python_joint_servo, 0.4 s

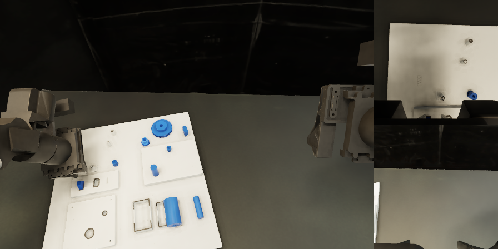R joints 1 72 70 -41 1 1, 336 -250 217, 73 -1 -68, -1 -100 0, 73. L joints 3 97 64 -34 -1 -10, 345 265 49, 39 5 -92, 22 -97 5, 24. Camera 131 -18 539, 59 5 -80, 3 -100 -3
right.servo_j([0.009, 1.258, 1.229, -0.717, 0.017, 0.009])
right.gripper.move(0.073)
left.servo_j([0.060, 1.686, 1.111, -0.588, -0.022, -0.170])
left.gripper.move(0.024)

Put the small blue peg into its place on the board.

left.servo_j([-0.067, 1.812, 1.382, -0.829, -0.049, -0.159])
